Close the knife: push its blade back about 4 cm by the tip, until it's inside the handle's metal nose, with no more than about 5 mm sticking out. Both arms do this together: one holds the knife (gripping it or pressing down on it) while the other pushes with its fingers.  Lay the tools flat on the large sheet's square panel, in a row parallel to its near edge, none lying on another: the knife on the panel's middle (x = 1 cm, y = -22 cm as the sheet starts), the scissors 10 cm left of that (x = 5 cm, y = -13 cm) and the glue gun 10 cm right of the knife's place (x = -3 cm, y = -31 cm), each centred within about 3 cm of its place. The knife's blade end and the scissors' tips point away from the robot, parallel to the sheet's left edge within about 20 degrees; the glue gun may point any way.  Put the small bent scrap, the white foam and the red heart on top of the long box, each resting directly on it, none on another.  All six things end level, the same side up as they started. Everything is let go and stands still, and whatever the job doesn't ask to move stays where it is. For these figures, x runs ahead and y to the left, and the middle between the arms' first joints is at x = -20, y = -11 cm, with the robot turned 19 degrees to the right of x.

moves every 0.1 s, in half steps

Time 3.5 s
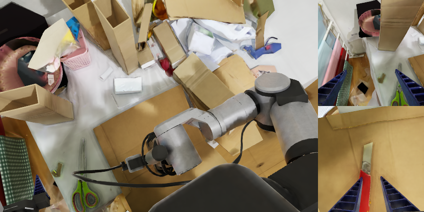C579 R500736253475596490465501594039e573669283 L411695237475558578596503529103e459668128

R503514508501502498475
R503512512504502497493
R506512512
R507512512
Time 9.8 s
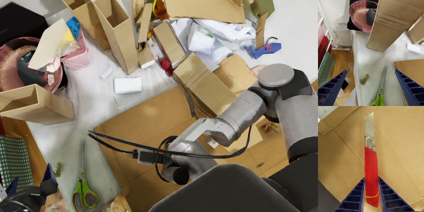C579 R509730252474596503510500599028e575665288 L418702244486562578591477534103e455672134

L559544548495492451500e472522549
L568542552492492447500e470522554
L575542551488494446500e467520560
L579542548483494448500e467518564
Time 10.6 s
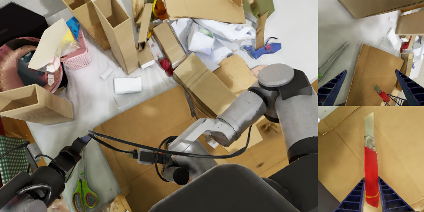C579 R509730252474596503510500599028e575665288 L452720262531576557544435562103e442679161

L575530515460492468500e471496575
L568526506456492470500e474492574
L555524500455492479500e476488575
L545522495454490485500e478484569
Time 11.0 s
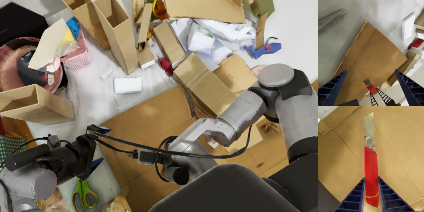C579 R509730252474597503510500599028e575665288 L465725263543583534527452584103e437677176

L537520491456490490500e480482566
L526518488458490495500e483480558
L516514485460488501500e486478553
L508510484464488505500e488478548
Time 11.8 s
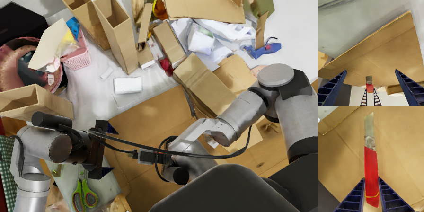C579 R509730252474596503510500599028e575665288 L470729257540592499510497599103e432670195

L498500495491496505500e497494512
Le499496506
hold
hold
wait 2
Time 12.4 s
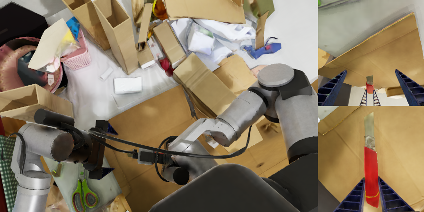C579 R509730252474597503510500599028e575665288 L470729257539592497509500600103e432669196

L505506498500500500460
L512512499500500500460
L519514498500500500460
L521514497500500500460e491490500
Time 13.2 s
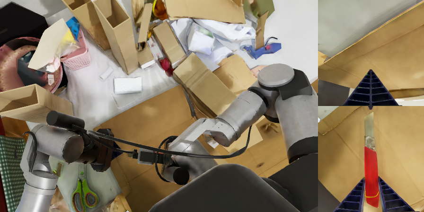C579 R509730252474597503510500599028e575665288 L476734256539592496509500600000e432669196

L526510497
L529504496e500498504
L532500498e498496504
L528500498
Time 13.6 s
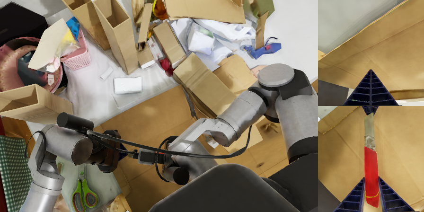C579 R509730251474597503510500599028e575665288 L480735256538592496508501600000e432669197

L534498498
L539496497
L539496497
L539498497
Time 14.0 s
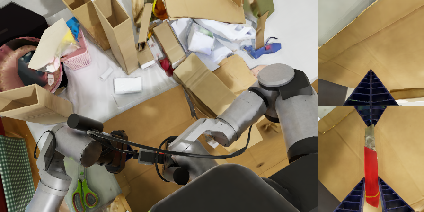C579 R510730252474597503510500599028e575665288 L485735255538592496509501600000e434670197

L534498498
L528498498
L512490499
L497484501
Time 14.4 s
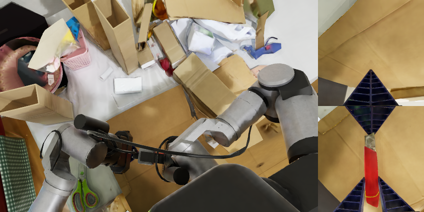C579 R509730252474597503510500599028e575665288 L488734255538592496509501600000e434671198

L490478502501502498540
L487476505503502499540
L484478506503500499539e481478502
L482478505502500501519e479476503
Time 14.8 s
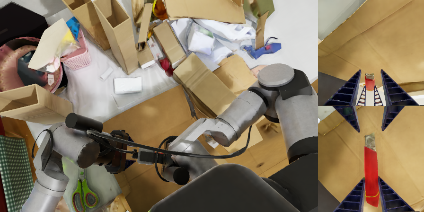C579 R509730252474596503510500599028e575665288 L485730255539592496509500600046e432668198

L483480503501500503506
L488482503
L491488505
L496494503
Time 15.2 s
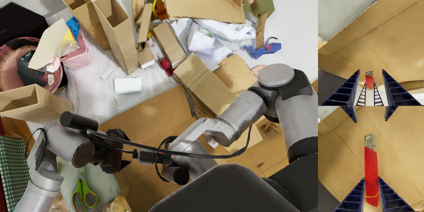C579 R509730252474596503510500599028e575665288 L483727255538592496509500600049e430666198

hold
hold
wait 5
L504510500501500498460
L509518500501500498460
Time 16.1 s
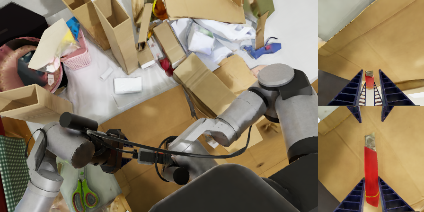C579 R509730252474596503510500599028e575665288 L483727256539592497509499600035e430666198

L512524499498500499465
L512526497497500501484
L512526497
L512526497
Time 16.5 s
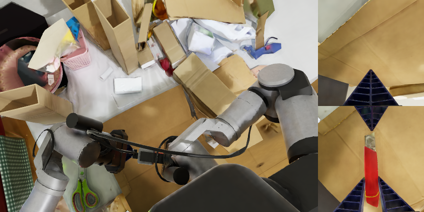C579 R509730252474596503510500599028e575665288 L486733255539592497509500600000e432668198

L517520497
L520512496
L519506498
L517502497
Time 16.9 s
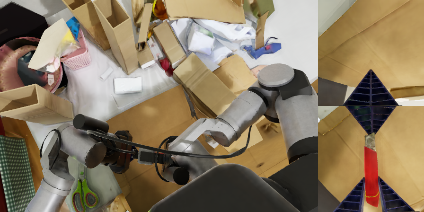C579 R509730252474597503510500599028e575665288 L488735255539592496509500600000e433669199

L517502497
L519500498
R496498500 L510492498
R496498500 L498484499
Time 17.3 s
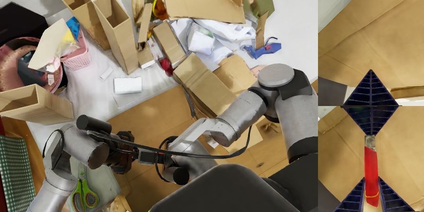C579 R510730252474597503510500599028e575665288 L490734254538592496509501600000e433670199

L490478502501502498540
L487478505501500498540
L484478506502500501539
L482480505502500501519
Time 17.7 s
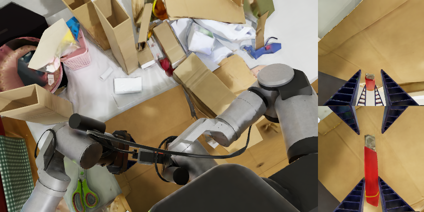C579 R509730252474596503510500599028e575665288 L487730255539592496509500600046e432668198

L482480505500500500506
L482480505
L488488506
L496496505e490488502
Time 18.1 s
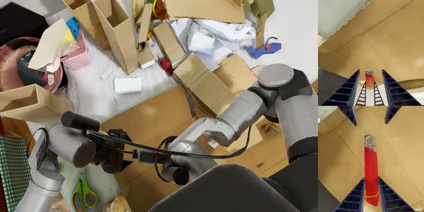C579 R509730252474596503510500599028e575665288 L484727255539592496509500600049e430666199

Le493490501
hold
hold
hold
L496504500503504504500e496496498
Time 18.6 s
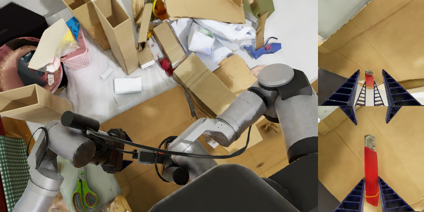C579 R509730252474596503510500599028e575665288 L484727255539592496509500600049e429665199

L483508499509514509500e487486498
L464514496518530518500e475470497
L446518492524544525500e465454494
L434520484526556530500e460442492
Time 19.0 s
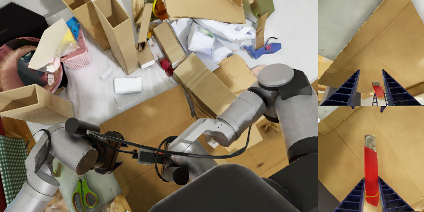C579 R509730252474596503510500599028e575665288 L475730254525597502535489593049e424657198

L423520477525564532500e457432488
L416516467521568530500e458424482
L414512457517570530500e461420475
L418508448514570527500e465420470
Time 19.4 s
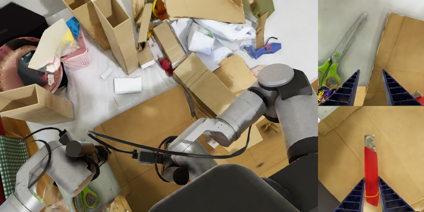C579 R509730252474596503510500599028e575665288 L457734248506599510578490562049e415642194

L426502441509566522500e471422464
L434498438505558518500e479428461
L450496441503550512500e485438462
L462494449502540510500e489450466
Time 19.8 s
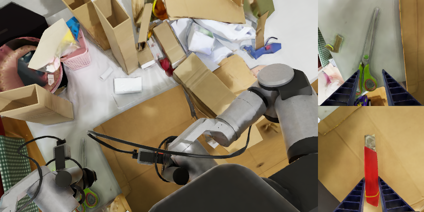C579 R509730252474596503510500599028e575665288 L445734237499599513596498528049e411629187

L478494458500530504500e495462473
L490496475499518502500e497478483
L496498489500506500500e499492493
hold
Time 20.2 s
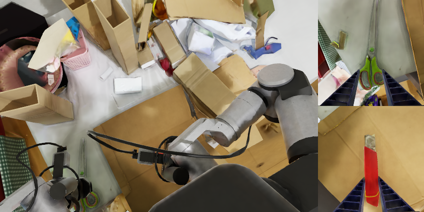C579 R509730252474596503510500599028e574665288 L442733231498599514599500514049e410624183

hold
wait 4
R499502502500510500490
R498502504500518500490
R498504504498526499490
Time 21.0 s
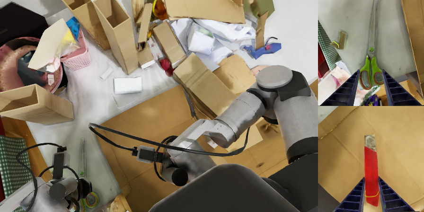C579 R509730252474596505517500599028e574666287 L442733231498599514599500514049e410624183

R497506505498532499490e487502498
R497506505500534500490e484498501
R497506507502532501490
R499506506500532500490
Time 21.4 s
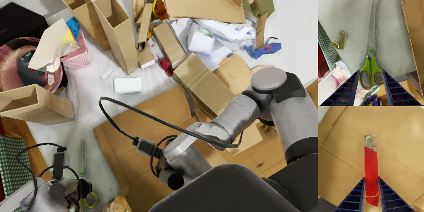C579 R508731254476596512544500590028e571667286 L442733231499599514599500514049e410624183

R500508504498534499490
R497506505500536500490e479498501
R497506505501536498490e475490506
R497506507501532498490
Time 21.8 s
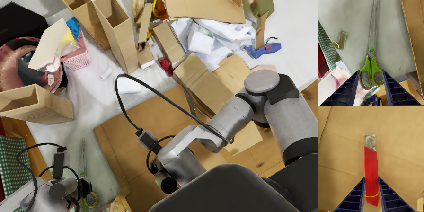C579 R507732255480596517567500575028e568668285 L442733231499599514599500514049e410624183

R499506506500532500490
R499506506500534500490
R498508504500534500490e477490507
R497508505500534500490e473482514
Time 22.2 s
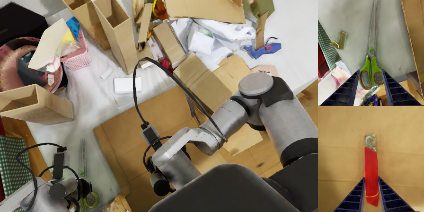C579 R506733256485597521584501555028e564669284 L442733231499599514599500514049e410624183

R496506509501530498490
R500514504501520498490
R499522502500512500490e491488509
R504522497e490480515
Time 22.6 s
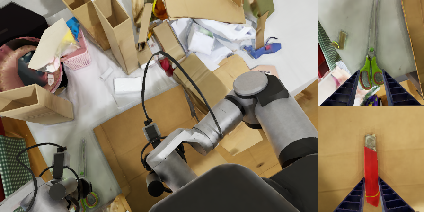C579 R506736257488597523591501543028e561667284 L442733231499599514599500514049e410624183

R503516504
R504510502500498500519
R504504502500500500519e499492506
R503502499500500500514
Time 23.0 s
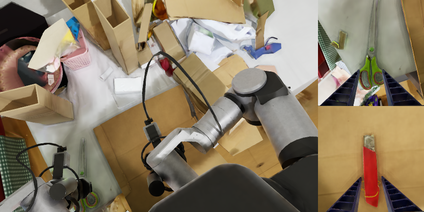C579 R506738257488596524591500542044e561665286 L442733231499599514599500514049e410624183

hold
hold
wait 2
R502478501
R502454501
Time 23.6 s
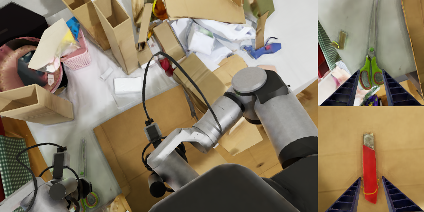C579 R507735257489597523590500543046e560663287 L442733231499599514599500514049e410624183

R502424505502500501518
R507408508502500501518e476436537
R516406517501500503512e488420548
R525408527
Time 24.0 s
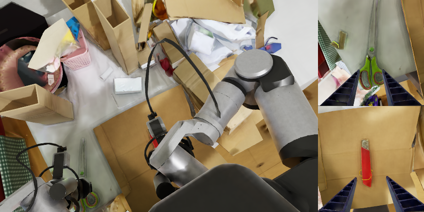C579 R511718259489597523590500543064e558653293 L442733231499599514599500514049e410624183

R526432519
R517450515
R509474509e502456519
R500490504e496464514
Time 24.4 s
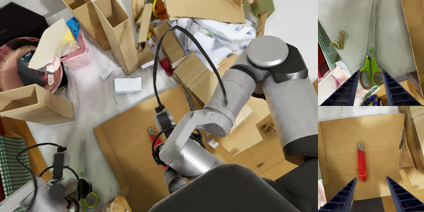C579 R514709261488596524590501543065e560646297 L442733231499599514599500514049e410624183

hold
hold
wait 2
R500502504498504499500e504500500
R496506518496512498500e515504501
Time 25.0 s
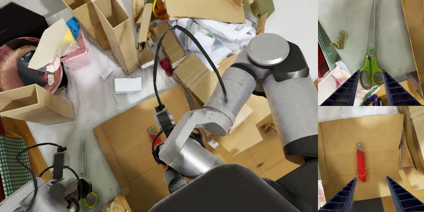C579 R514709262489597523591500541065e561644298 L442733231499599514599500514049e410624183

R493512539494526499500e530510501
R495518557490538498500e547512503
R504524580486548496500e559514501
R515530600486558498500e572514499
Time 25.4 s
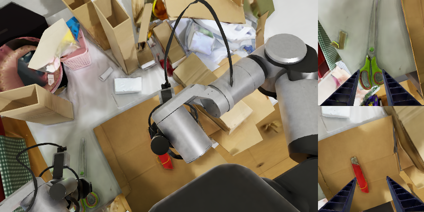C579 R514713276497598518599501514065e571646298 L442733231499599514599500514049e410624183

R534536620486566498500e580512494
R556538633486570496500e584508491
R584538644486576496500e586504486
R613536649490576498500e589498480
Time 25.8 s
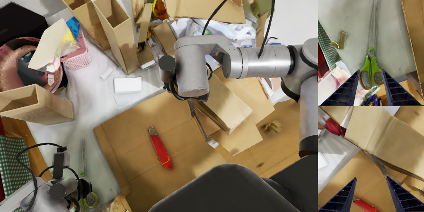C579 R528721304506600507593498464065e588647296 L442733231499599514599500514049e410624183

R640532648495576497500e588492478
R661524636497574496500e583486475
R676514623499570497500e575480473
R679504607504564497500e567476474
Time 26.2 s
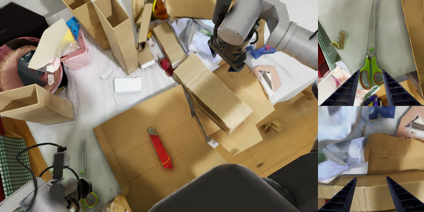C579 R561725331509600502563496423065e604644291 L442733231499599514599500514049e410624183

R675494589506558496500e558474476
R660486569508548497500e548476478
R635484551508538497500e538478480
R600486532505528498500e526484488
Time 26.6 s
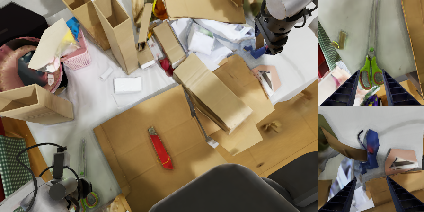C579 R591722345513599504536499407065e613639287 L442733231499599514599500514049e410624183

R558490517503518499500e514490493
R523496507502508501500e506496496
R504500500
hold
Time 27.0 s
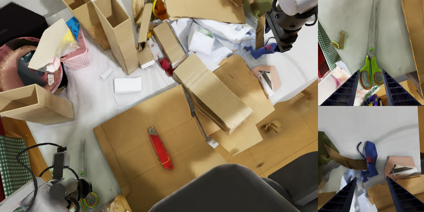C579 R596721346513599505531500405065e615638286 L442733231499599514599500514049e410624183

hold
hold
hold
R499522502
R499546502
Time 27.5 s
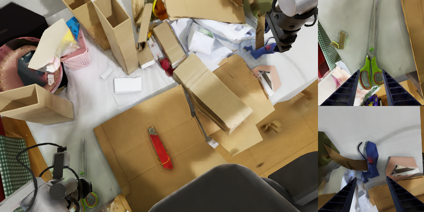C579 R596724346513599505531501405065e614640286 L442733231499599514599500514049e410624183

R498562499
R497564501
R498556499
R499548497
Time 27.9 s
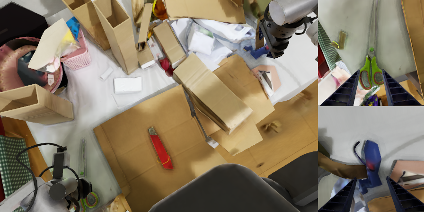C579 R596736347513599505531501405065e611646286 L442733231499599514599500514049e410624183

R500538500
R498530499
R498520499
R498516499
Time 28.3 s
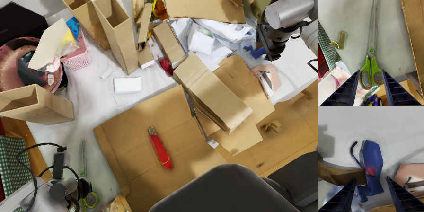C579 R596741347513599505531501405065e609649287 L442733231499599514599500514049e410624183

R500510500499498497460
R500504500499500497460
R498500499500500500465
R499500497500500500469
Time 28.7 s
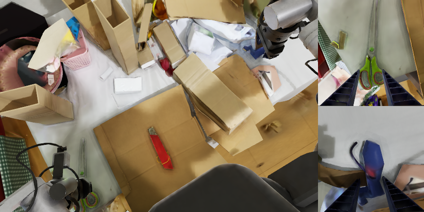C579 R596742347513599505531500405048e608649287 L442733231499599514599500514049e410624183

R499500497500500500469
R500500500500500500469
R500474500
R500448500
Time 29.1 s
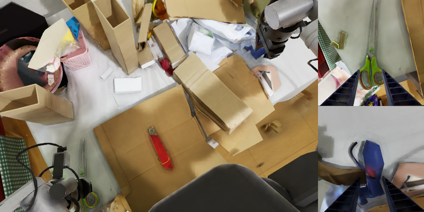C579 R596739346513599504530500405048e609647287 L442733231499599514599500514049e410624183

R500422504
R498414499
R499426502
R499442502
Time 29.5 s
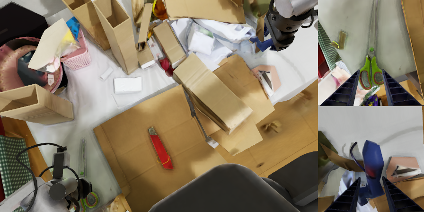C579 R596724346513599504531500405048e614640286 L442733231499599514599500514049e410624183

R498470499
R499488502
hold
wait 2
R487498485500490500490
